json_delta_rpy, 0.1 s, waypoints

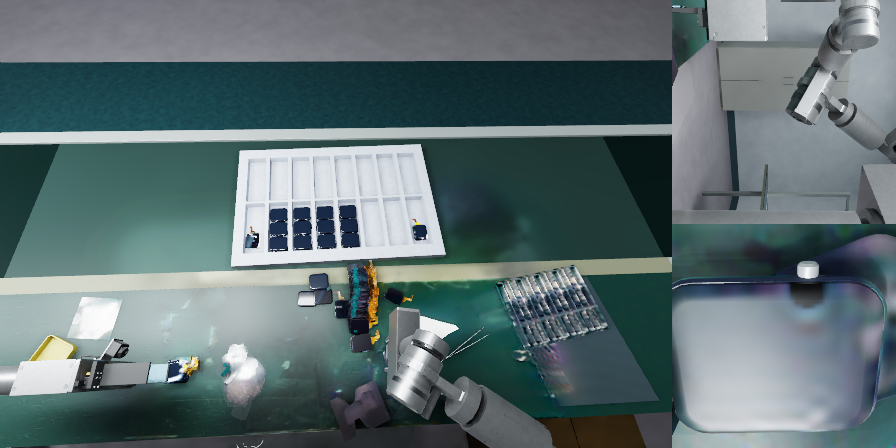R 372 -161 14, -1 0 -100, -99 14 1, 53. L 351 274 190, 1 -100 -1, 0 -1 100, 59. Camera 342 -12 770, 43 -4 -90, -3 -100 3

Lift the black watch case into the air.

{"right": {"position": {"x": -0.4, "y": -1.1, "z": -0.5}, "rotation": {"roll": -0.1, "pitch": 0.0, "yaw": 0.0}, "grip": 0.57}, "left": {"position": {"x": -0.1, "y": 0.6, "z": 0.5}, "rotation": {"roll": 0.0, "pitch": 0.4, "yaw": -0.2}, "grip": 0.73}}
